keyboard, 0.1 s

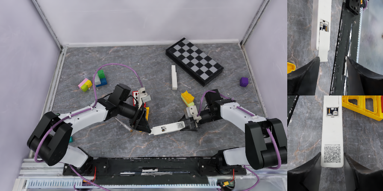R 144 878 337, -90 41 -12, -18 -12 98, 36. L -6 838 317, 88 44 -21, 15 -66 -74, 45. Camera 955, -3 87 49, 100 3 0

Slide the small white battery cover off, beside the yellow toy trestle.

R> d7 f8 w3 k1 e1 x27 L> d4 f3 i3 e1 j1
